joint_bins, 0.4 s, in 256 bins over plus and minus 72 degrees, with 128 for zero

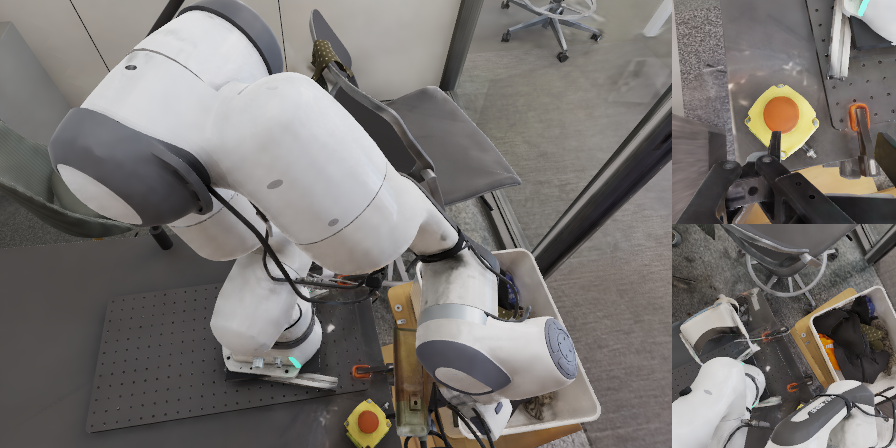R joints -24 -20 -7 -160 -15 114 -13, 187 -161 280, -47 6 -88, 14 99 -1, 71. Camera 76 -287 1028, 5 56 -83, 100 -9 0

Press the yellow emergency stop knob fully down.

128 128 128 128 128 128 128 205
